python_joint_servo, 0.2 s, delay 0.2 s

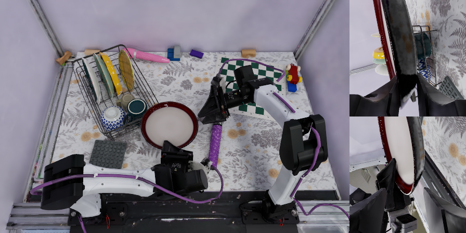R joints 13 104 79 -46 -67 21, 295 -66 192, -9 93 -37, 3 -37 -93, 51. L joints -82 85 52 -29 -63 29, 195 56 161, 91 -9 -40, -40 1 -92, 18. Camera -161 46 979, 50 -1 -87, -1 -100 1
right.servo_j([0.232, 1.823, 1.373, -0.797, -1.174, 0.368])
right.gripper.move(0.051)
left.servo_j([-1.436, 1.487, 0.911, -0.514, -1.098, 0.507])
left.gripper.move(0.018)

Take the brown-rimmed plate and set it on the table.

right.gripper.move(0.050)
left.servo_j([-1.436, 1.483, 0.921, -0.534, -1.145, 0.496])
left.gripper.move(0.000)
